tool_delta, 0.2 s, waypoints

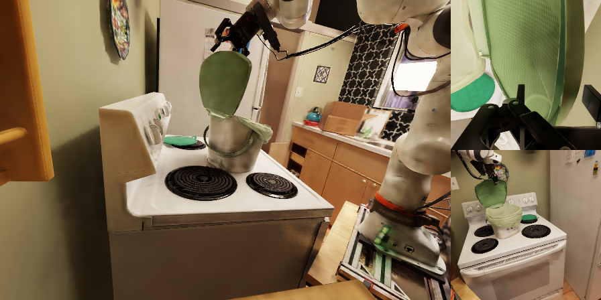R -35 -108 713, -59 80 -9, -66 -55 -51, 65. Camera 305, 4 30 95, 99 -13 0

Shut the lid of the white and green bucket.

R500456469510498497499
